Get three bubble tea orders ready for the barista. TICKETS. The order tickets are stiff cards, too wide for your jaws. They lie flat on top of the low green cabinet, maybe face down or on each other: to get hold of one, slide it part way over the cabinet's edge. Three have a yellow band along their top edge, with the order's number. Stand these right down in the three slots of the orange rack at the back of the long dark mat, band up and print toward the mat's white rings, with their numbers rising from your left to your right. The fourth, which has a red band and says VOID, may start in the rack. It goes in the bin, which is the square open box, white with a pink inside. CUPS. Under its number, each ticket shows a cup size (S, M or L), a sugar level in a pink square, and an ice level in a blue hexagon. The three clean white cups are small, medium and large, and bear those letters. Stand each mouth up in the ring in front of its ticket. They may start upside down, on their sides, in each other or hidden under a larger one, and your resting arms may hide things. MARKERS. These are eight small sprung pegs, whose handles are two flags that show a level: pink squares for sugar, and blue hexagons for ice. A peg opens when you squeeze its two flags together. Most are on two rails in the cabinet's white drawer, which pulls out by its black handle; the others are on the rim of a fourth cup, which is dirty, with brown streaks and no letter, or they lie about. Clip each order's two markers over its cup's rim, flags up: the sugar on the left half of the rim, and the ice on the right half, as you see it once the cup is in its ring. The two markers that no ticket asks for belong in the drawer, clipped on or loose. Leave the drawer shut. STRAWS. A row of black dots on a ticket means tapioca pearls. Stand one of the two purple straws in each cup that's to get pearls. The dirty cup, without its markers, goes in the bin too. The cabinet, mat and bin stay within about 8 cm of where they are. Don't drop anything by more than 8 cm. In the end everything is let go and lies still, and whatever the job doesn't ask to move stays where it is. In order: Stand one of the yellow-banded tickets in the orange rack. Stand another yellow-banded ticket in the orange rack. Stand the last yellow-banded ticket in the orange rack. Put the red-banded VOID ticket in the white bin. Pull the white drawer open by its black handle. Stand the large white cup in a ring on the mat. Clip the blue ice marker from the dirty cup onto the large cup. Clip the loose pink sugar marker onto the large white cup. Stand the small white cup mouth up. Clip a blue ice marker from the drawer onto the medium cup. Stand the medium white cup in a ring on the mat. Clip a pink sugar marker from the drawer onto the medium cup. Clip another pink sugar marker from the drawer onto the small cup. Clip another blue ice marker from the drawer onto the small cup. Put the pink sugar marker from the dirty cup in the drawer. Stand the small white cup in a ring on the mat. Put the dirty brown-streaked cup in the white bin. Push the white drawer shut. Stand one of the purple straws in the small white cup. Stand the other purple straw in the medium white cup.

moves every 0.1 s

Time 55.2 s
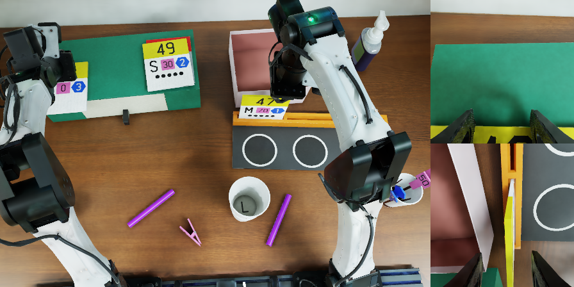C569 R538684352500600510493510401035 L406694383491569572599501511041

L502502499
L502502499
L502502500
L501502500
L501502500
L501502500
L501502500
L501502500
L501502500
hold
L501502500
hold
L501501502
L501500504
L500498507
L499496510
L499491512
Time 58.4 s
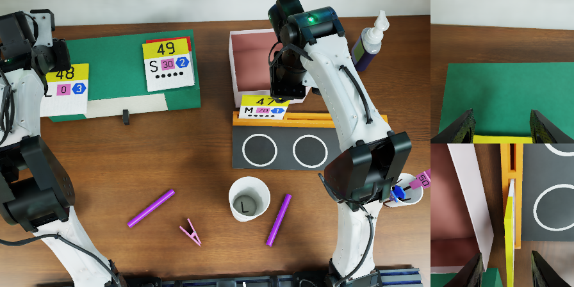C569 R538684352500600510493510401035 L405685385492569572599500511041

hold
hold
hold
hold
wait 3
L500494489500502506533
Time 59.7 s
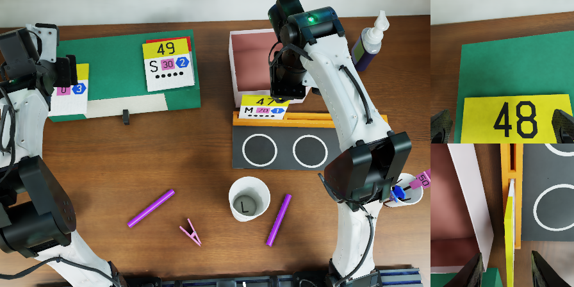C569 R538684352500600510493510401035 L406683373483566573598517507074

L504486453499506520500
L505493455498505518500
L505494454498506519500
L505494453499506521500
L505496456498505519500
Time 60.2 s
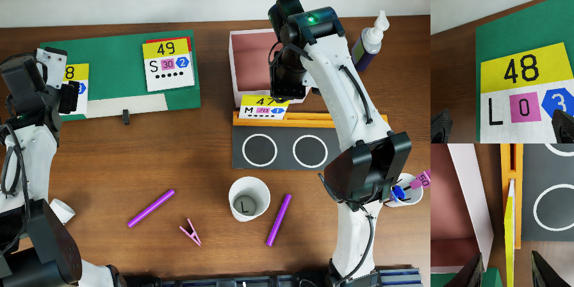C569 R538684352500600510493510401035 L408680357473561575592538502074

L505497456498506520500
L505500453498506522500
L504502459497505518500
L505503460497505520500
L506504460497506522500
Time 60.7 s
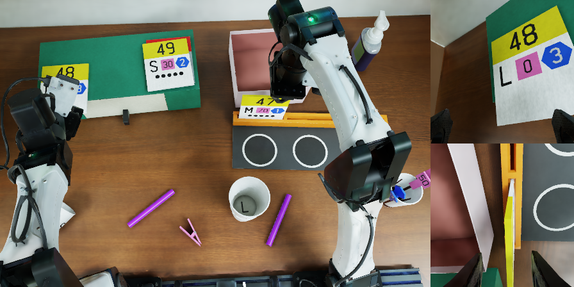C569 R538684352500600510493510401035 L410679344464553577581559497074

L507508456496506525500
L506507459496507526500
L505508466496506527500
L505510470495506527500
L505513478494506527500
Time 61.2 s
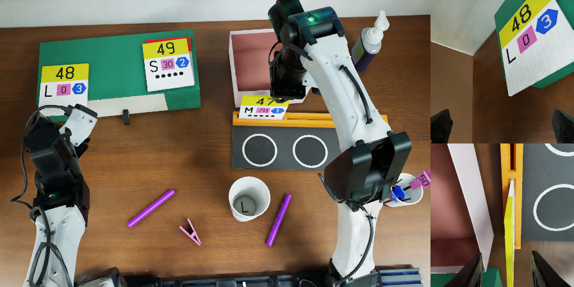C569 R538684352500600510493510401035 L413680333456538581558581493074

L504514483494506527500
L503516491494506527500
L502520496493505527500
L502528503491505527500
L501532505489504525500
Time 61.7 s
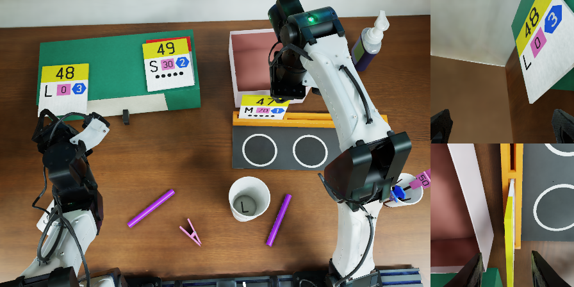C569 R538684352500600510493510401035 L414681335452519586527596493074

L501529501488503519500
L501525500490502515500
L501519500493502512500
L501520500493502510500
L501519499493501508500
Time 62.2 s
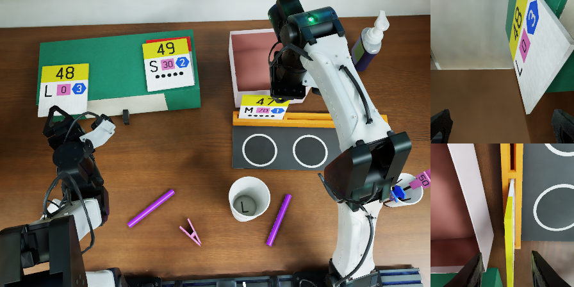C569 R538684352500600510493510401035 L413687339452516586510599488074

L501515499495501507500
L501513500495501507500
L500511501496501507500
L501509501497502506500
L501506500497501505500
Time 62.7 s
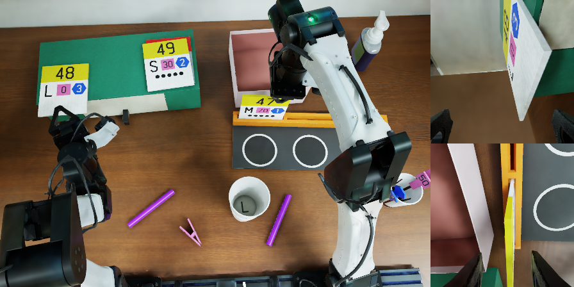C569 R538684352500600510493510401035 L413691341452515586503599485074

L501503499498501503500
L501501498
L500500498
L500500498
L501500498
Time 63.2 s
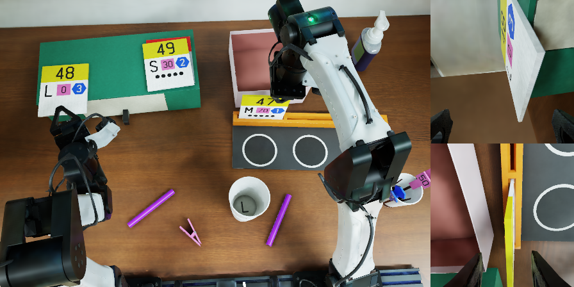C569 R538684352500600510493510401035 L413691341452515586502599484074

L500500497
L500500497
L500500497
L500500497
L500500498
L501500498
L501500498
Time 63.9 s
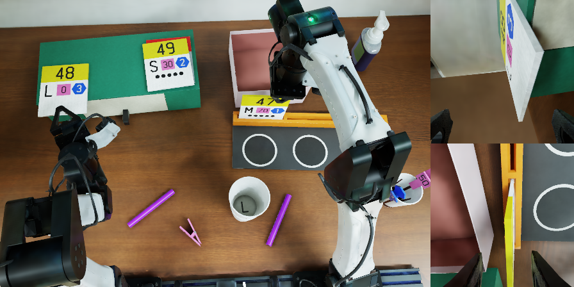C569 R538684352500600510493510401035 L413691341452515586501599484074

L498501504
L495502511
L493502517
L491503521
L490503520
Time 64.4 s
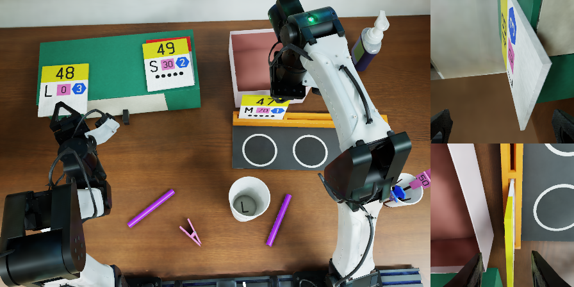C569 R538684352500600510493510401035 L412691344452514587501599484074

L492504515
L493504513
L493504513
L492503514
L492504514
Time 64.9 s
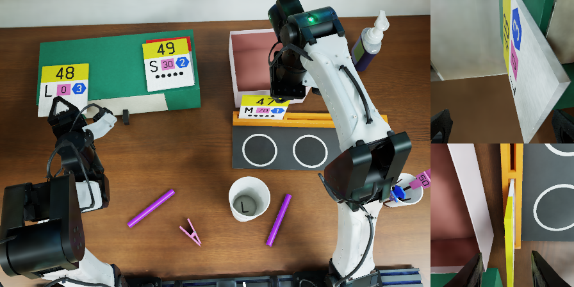C569 R538684352500600510493510401035 L411691348452514587501599485074

L492505514
L492506512
L494506509
L495505507
L496505506
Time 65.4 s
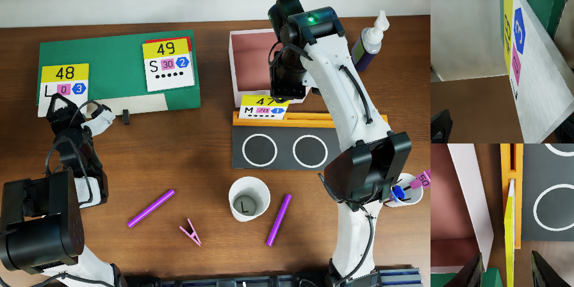C569 R538684352500600510493510401035 L410692350452514587501599485074

L496505506
L496505506
L497504505
L498502503
L499501502
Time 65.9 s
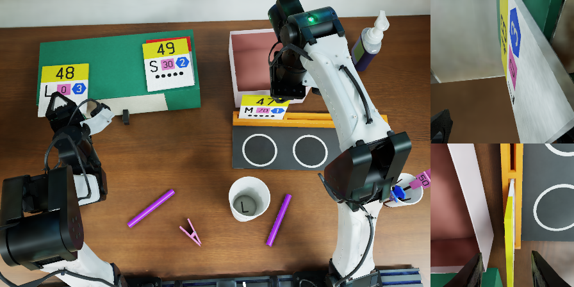C569 R538684352500600510493510401035 L409693351452515587501599484074

hold
hold
L500500500500500500491
L500500500501500500491
L500500500501500500482
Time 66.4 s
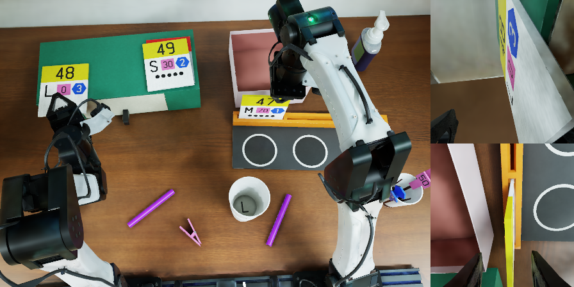C569 R538684352500600510493510401035 L409693351453515587501599483062

L500499500501500500482
L500497500501500500482
L500497500501500500482
L500497500501500500482
L500497500501500500482
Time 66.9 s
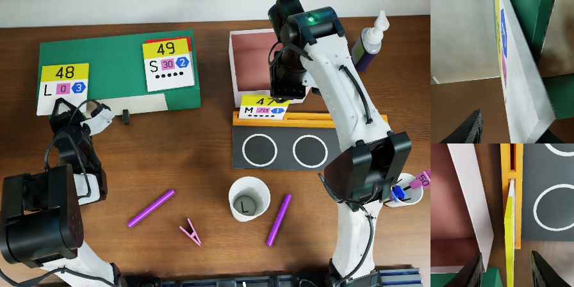C569 R538684352500600510493510401035 L409694351453515587501599483027

L500497500501500500482
L500497500501500500484
L500498500501500500488
L500498500501500500491
L500499499500500500495
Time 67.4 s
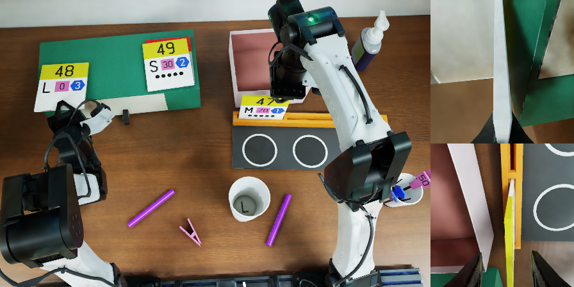C569 R538684352500600510493510401035 L409693351453515587501599484005

L500499499500499500495
L500499499500499500495
L500496499
L500493499
L500488500
L500483500
L499480501
L499478501
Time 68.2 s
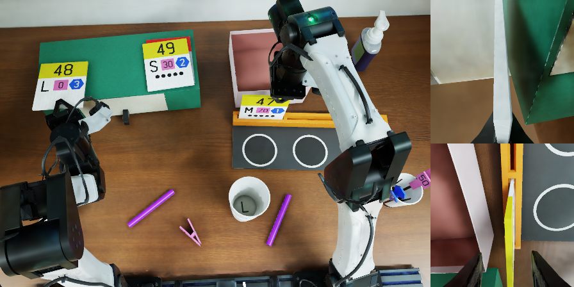C569 R538684352500600510493510401035 L409690351453516587501598482005

L499483501
L499488500
L499493500
L499496500
L499496500
L499496500
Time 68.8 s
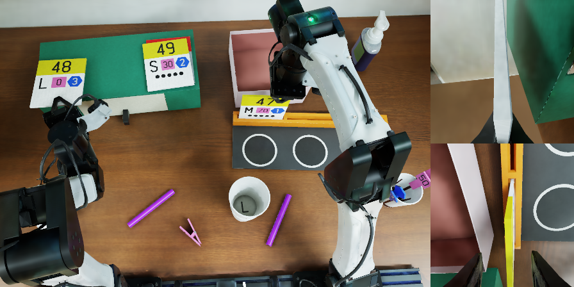C569 R538684352500600510493510401035 L409688351453515587501599483005

L499495500
L500495500
L500497500
hold
hold
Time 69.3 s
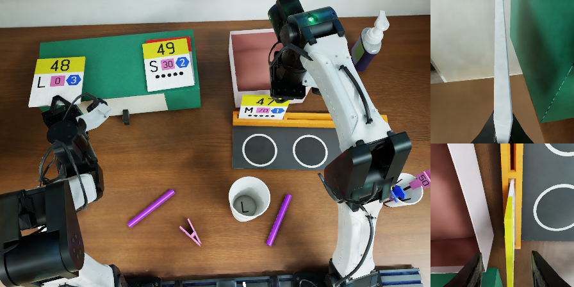C569 R538684352500600510493510401035 L409687351452514587501599484005

hold
hold
hold
R499496500503496503500 L514499499500506498495
R498492499505492506500 L527497497501511495495
R497488496506487509500 L539495495502515493495
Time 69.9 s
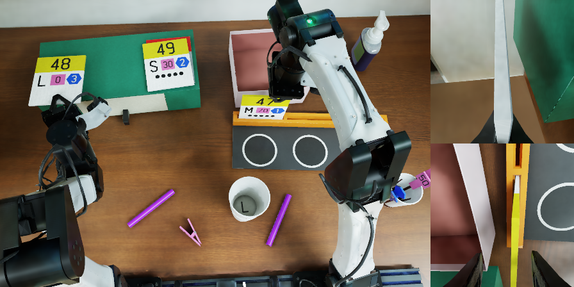C569 R537686353497599512497511401035 L411684351455514588502599486005

R497479492508485511500 L550501493501520491495
R499476493509486511500 L546508493499518492495
R500476492509486511500 L547510492498519491495
R498479492509485512500 L549509491498520491495
R498483493508486511500 L545508491498519492495
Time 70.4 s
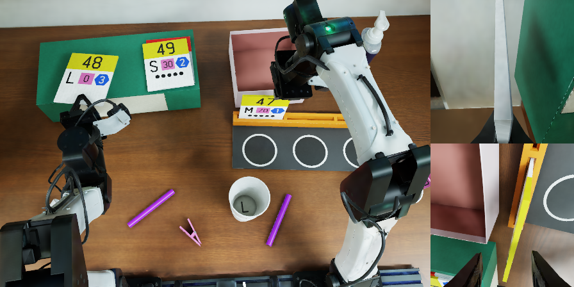C569 R536680353481596520511523403035 L427681349475514596508599488005

R498482492508485511500 L546507491499519491495
R497481492509484512500 L549509490498520491495
R497482492508485511500 L546511490498519492495
R497482492509485511500 L547510490498519491495
R495482492510484512500 L549510489498520491495
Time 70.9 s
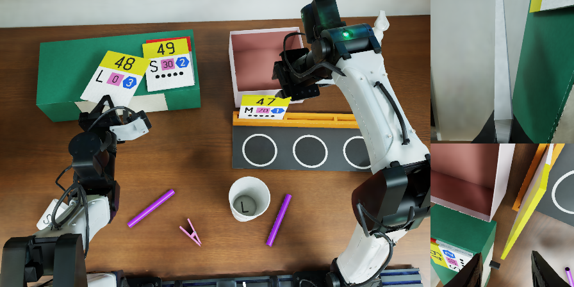C569 R535677352465591524523533409035 L443679348497513599515598488005

R496483491509485511500 L545509489498518492495
R496482491509485512500 L545509488497519492495
R495482492510484513500 L547509488497520492495
R496483492510485512500 L544510488497519492495
R495483491510485513500 L546510487497519492495
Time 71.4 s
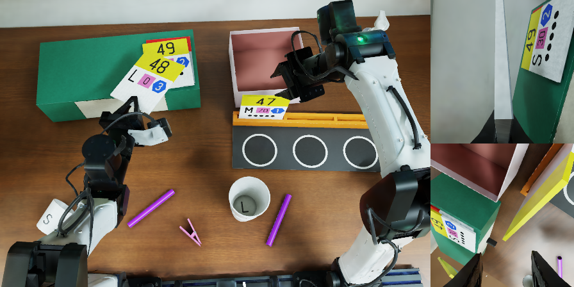C569 R534674352450583525533545417035 L459677346519511598522597485005

R495482491511484513500 L548509486498520491495
R495483491510485512500 L543509486498518492495
R495483491511484513500 L544512486497519492495
R494483491512483514500 L546514487496520493495
R495484491511485513500 L543516488495518494495
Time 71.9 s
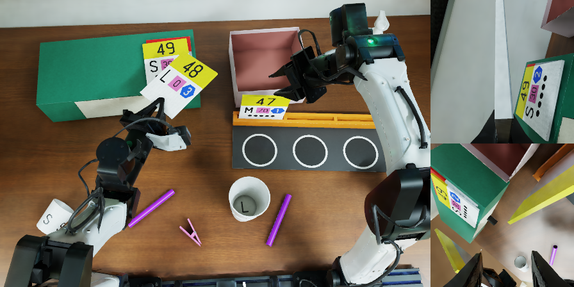C569 R532671351435572522539557428035 L475674343540505592528595483005

R494485491512485513500 L544515488495519494495
R494487491512485513500 L544510489497519493495
R495488491511485513500 L542508490498518493495
R496488492510487512500 L538506492498516494495
R496491493508488511500 L532506493498514495495
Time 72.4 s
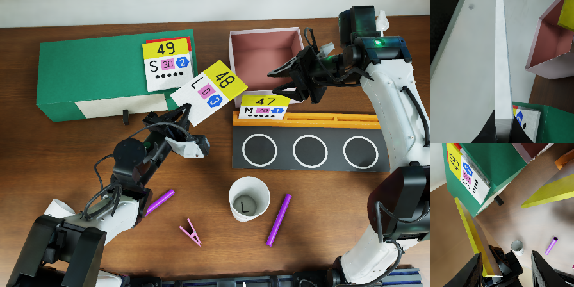C569 R531668350423561519541571442035 L490674340556501583532592477005

R496495493506490509500 L528505494498513496495
R497498495504491508500 L524507494498511497495
R499500497503493507500 L521507495498510497495
R500500498503494506500 L518508495498509498495
R500497499503495506500 L516508496498508498495
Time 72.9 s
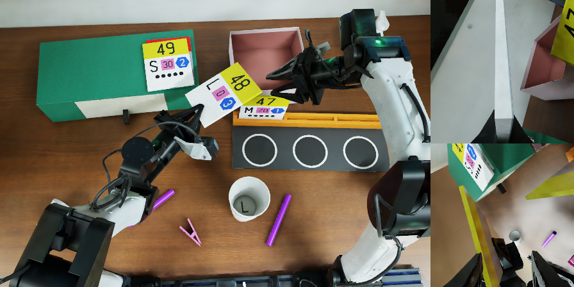C569 R530668348418555514542575449035 L496673339564498577534591475005

R499496499503496506500 L515507495498507499495
R498495500506491510500 L512508496498506499495
R497494499509486513500 L509508497498505500495
R497494500513482516500 L507509498498504500495
R496491501517481519500 L506509497498504501495
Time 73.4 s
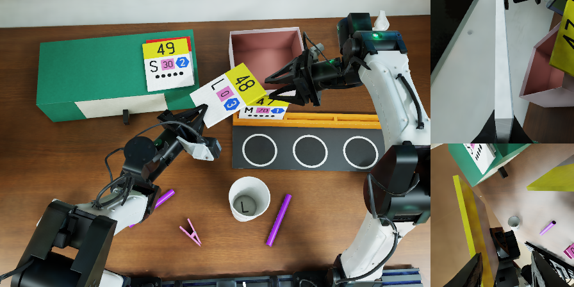C569 R529669346412547503540580455035 L498673339566497575535590474005

R497489503517486515500 L506510497498504501495
R498488506516492511500 L506510497498504501495
R499488505512497508500 L505508498498503501495
R500489503507499506500 L504504498
R501491502504500505500 L502501499
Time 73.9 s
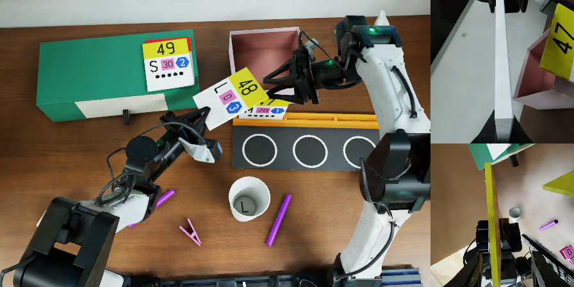C569 R528668347408539499537587468035 L499675338568498573533590471005

R501492502503500504500
R501493502502500503500
R501495502
R500497501
hold
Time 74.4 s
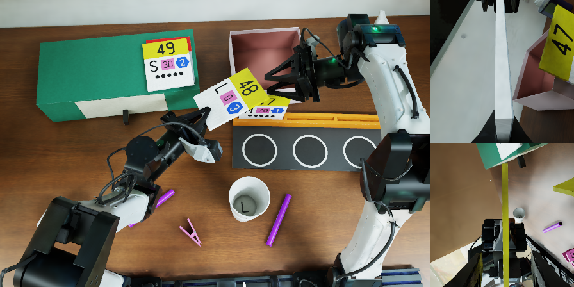C569 R528666348407536500534590471035 L500675338569498573533590471005

hold
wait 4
R494503501
R488506502
R483508500
R480510495495499500500
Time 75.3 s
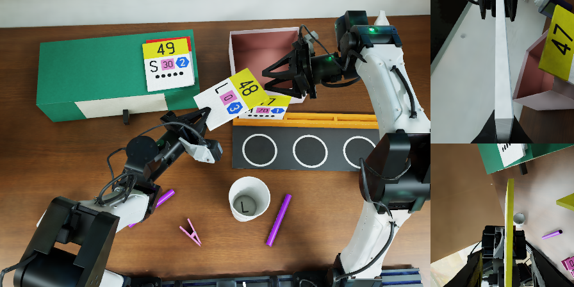C569 R526667350406535502534590474035 L500675338569499573533590471005

R481509491494499500500
R486504491495499500500
R489503491496500500500
R489502491
R488502490
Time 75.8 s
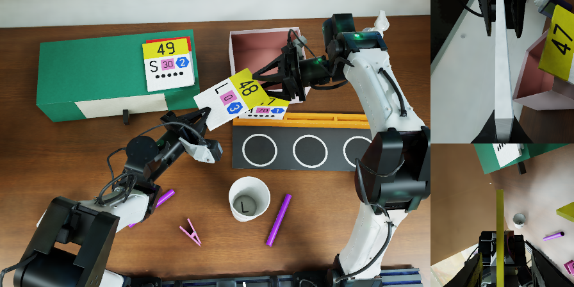C569 R522671351406535501533590471035 L500675338569499573533590471005

R488498489
R488495489
R490493489
R493492489
R495491490
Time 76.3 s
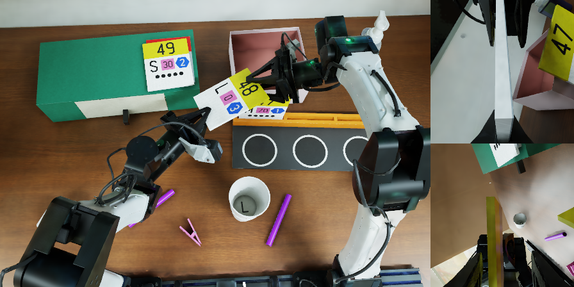C569 R519672350406535500533589469035 L500675338569499573533590471005

R496491490
R496491490
R496491490
R497492492
R499496496
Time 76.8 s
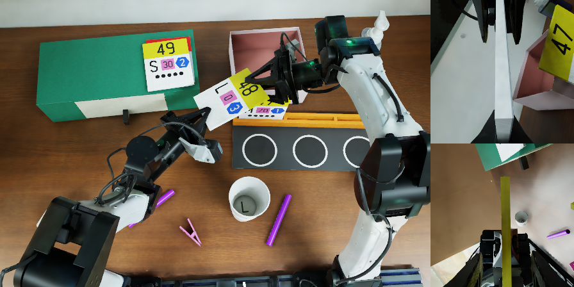C569 R518670348406535500533590470035 L500675338569499573533590471005

hold
R500503500
R500503500
R500502500
hold
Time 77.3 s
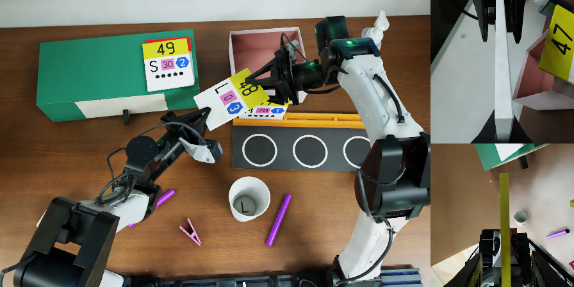C569 R518670348406535500534589470035 L500675338569499573533590471005

hold
hold
R500500500500500500491
R500500500500500500491
R500500501500500500482
R500500500500500500482
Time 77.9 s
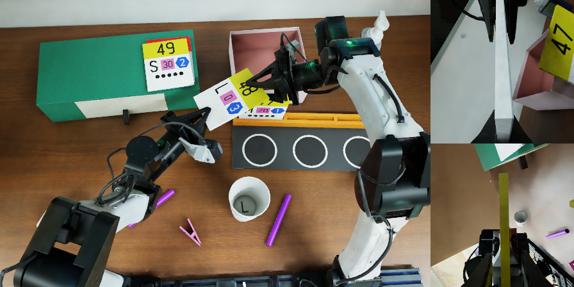C569 R518670348406535500534589470016 L500675338569499573533590471005

R500500500500500500486
R500500500500500500490
R500500500500500500494
R500500500499500500495
R500500500500500500495
R500500501500500500495
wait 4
L500500500501500500531
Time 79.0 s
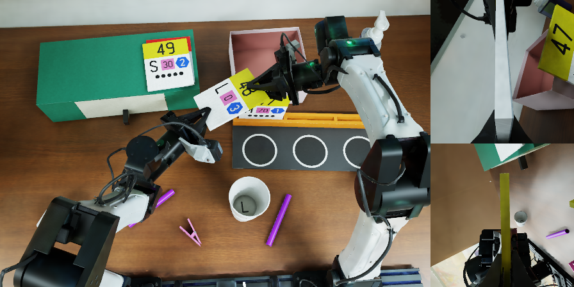C569 R518670348406535500534589470005 L500675338569499573533590471010

L500500500501500500531
L500500500500500500520
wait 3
L496499495
L492499490
L488500484
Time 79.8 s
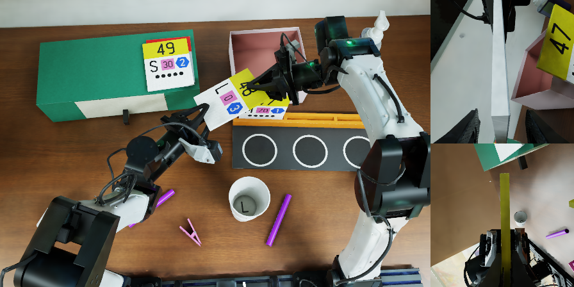C569 R518670348407536500534589470005 L499675337569499573533590470034

L485500481
L485500482
L490501486
L492501487
L492502487
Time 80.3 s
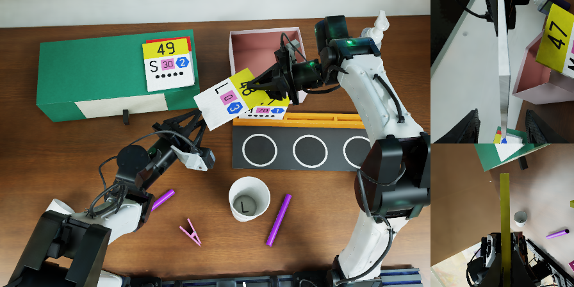C569 R518670348407535500534589470005 L495675333568498573533590471034

L491502486
L491502486
L491502486
L492502486
L494503489
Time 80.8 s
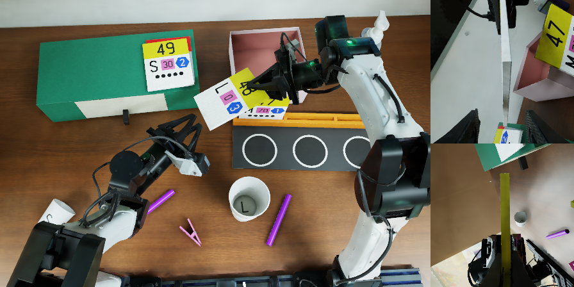C569 R518670348407535500534589470005 L493674331568498573533590472034

L496503491
L497503492
L497503493
L497503493
L497504493
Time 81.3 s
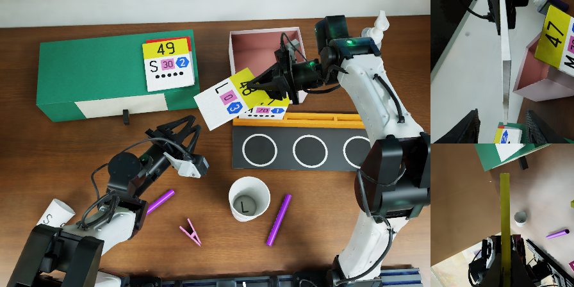C569 R518670348407535500534589470005 L492675330568498573533590471034

L498503494
L499502497
L500501498
hold
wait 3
R500502498503496496495 L492500497497496497500
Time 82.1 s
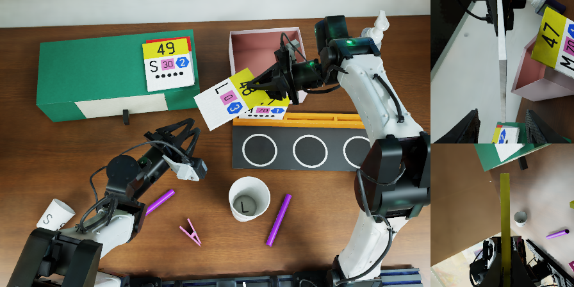C569 R518670348407536499534589469005 L492675328569498573533590471034

R500504497505493493495 L484498494494492494500
R500508499513489489495 L474497492490486490500
R501511501518487486495 L468495493487482488500
R503512502521486484495 L464495493485480486500
R505512502523485484495 L462492494486478485500
